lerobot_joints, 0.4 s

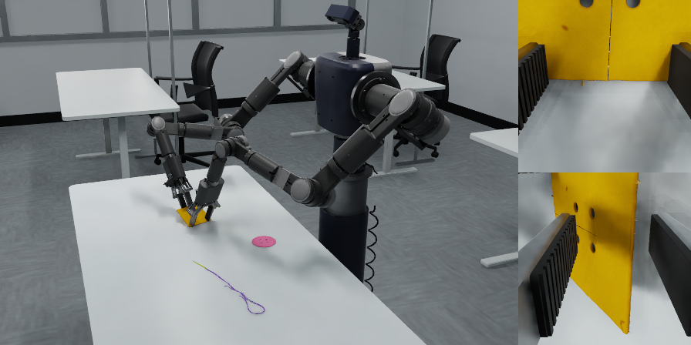R joints -47 82 85 -58 43 110 -12, 544 -178 38, -18 52 -83, 29 -78 -55, 38. L joints -127 -109 153 -69 -25 76 1, 517 -113 11, 16 -39 -91, -93 -37 0, 60. Camera 943 1677 864, -32 -88 -34, -94 34 0
{"right_j1.pos": -47.4, "right_j2.pos": 81.6, "right_j3.pos": 85.4, "right_j4.pos": -58.5, "right_j5.pos": 42.9, "right_j6.pos": 109.9, "right_j7.pos": -11.7, "right_grip.pos": 51, "left_j1.pos": -126.7, "left_j2.pos": -109.1, "left_j3.pos": 153.1, "left_j4.pos": -68.6, "left_j5.pos": -25.4, "left_j6.pos": 76.0, "left_j7.pos": 1.3, "left_grip.pos": 80}

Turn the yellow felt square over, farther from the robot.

{"right_j1.pos": -47.4, "right_j2.pos": 82.0, "right_j3.pos": 85.3, "right_j4.pos": -59.2, "right_j5.pos": 42.8, "right_j6.pos": 110.1, "right_j7.pos": -11.0, "right_grip.pos": 25, "left_j1.pos": -126.8, "left_j2.pos": -108.3, "left_j3.pos": 152.9, "left_j4.pos": -70.8, "left_j5.pos": -25.7, "left_j6.pos": 77.7, "left_j7.pos": 0.6, "left_grip.pos": 79}
